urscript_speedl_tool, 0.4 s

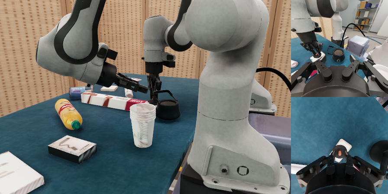R 35 287 926, 0 100 0, 27 0 -96, 32. L -17 191 727, 84 41 35, 39 0 -92, 85. Camera 325, 0 30 95, 100 1 0

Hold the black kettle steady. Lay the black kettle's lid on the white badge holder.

speedl(in_tool([0.000, -0.001, -0.094, 0.00, 0.00, 0.00]), a=5) # right
rq_move(160) # right
speedl(in_tool([-0.001, 0.000, 0.000, 0.00, 0.00, 0.00]), a=5) # left
rq_move(0) # left
